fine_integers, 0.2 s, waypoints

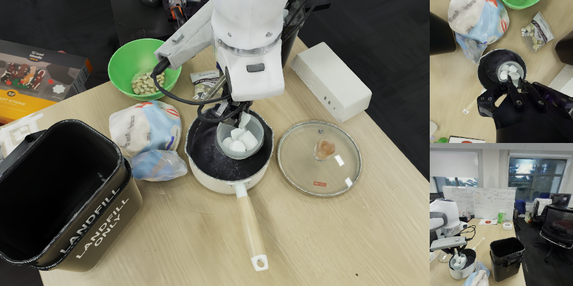R 560 -98 121, 1 1 -100, -61 80 0, 22. Camera 848 -225 632, -43 12 -89, 27 96 0
56003,-9772,12053,-9987,29629,134,2172

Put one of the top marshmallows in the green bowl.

55305,-9899,13823,-9818,29892,-35,2187
